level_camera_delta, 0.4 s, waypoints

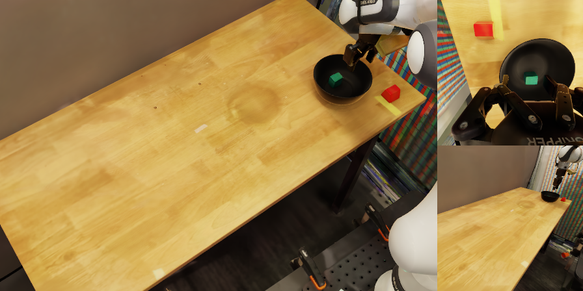R 407 1066 1003, -3 100 2, -86 -2 -51, 61. Camera 1181, 0 83 56, 100 0 0

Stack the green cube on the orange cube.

R467514513498505497499
